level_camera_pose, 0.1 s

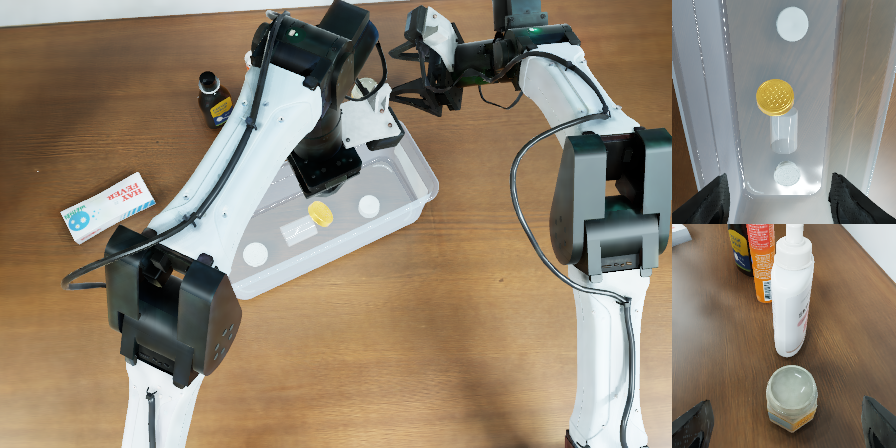R 76 799 541, -88 45 16, 17 -2 99, 69. L -28 737 356, 2 100 1, 44 0 -90, 48. Camera 894, -1 93 37, 100 1 0
R519700385412545516517498599069 L493684339502600501544500410048

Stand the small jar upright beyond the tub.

R519699385412545516517498599069 L493684338502600501544500410048
